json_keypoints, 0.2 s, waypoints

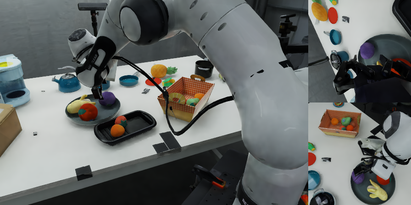R 779 -181 93, 23 -40 -89, -55 70 -46, 88. Camera -34 416 602, 56 -66 -50, -77 -64 0
{"arm": {"points": [750.8, -132.8, 198.9, 808.2, -219.0, 117.6, 749.0, -143.2, 67.6]}}

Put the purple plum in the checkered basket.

{"arm": {"points": [745.5, -130.6, 198.9, 802.4, -216.8, 117.2, 743.4, -140.9, 67.7]}}
